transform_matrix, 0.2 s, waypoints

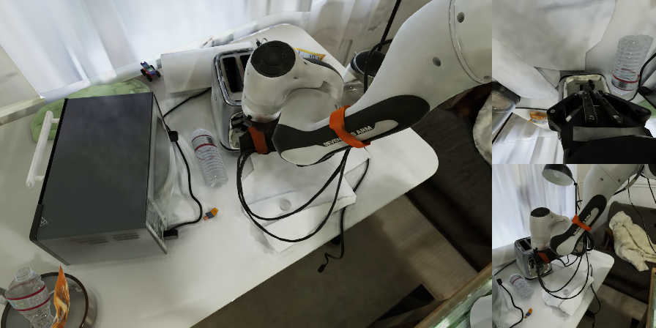R 657 201 107, 28 -11 -95, 38 92 0, 0. Camera 236 495 768, 45 -29 -85, -52 -85 1
matrix: -0.880 0.381 0.284 0.657 0.364 0.924 -0.114 0.201 -0.306 0.003 -0.952 0.107; gripper: 0.000

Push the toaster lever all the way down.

matrix: -0.880 0.384 0.281 0.663 0.365 0.923 -0.118 0.202 -0.305 -0.002 -0.952 0.089
